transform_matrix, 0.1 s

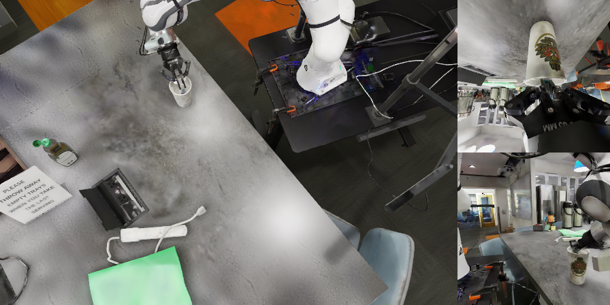R 560 -91 152, -5 80 -60, -100 -4 2, 16. Camera 620 616 1429, -11 -28 -95, -94 33 1
matrix: 0.008 -0.999 -0.046 0.560 -0.602 -0.042 0.798 -0.091 -0.799 0.021 -0.601 0.152; gripper: 0.016

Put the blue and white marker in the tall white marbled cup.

matrix: 0.040 -0.998 -0.054 0.565 -0.615 -0.068 0.786 -0.094 -0.788 0.002 -0.616 0.143; gripper: 0.003
